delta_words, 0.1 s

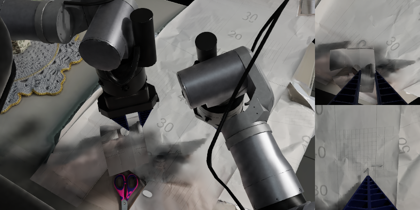R 153 664 396, 21 93 29, 83 -2 -55, 1. L -53 624 382, 6 100 2, 97 -7 23, 30. Camera 711, 0 82 57, 100 0 0

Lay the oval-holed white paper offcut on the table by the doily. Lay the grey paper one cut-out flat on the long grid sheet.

R left 32 down 2 ccw 1 close 1 L left 28 up 1 away 7 cw 4 tipleft 1 close 5
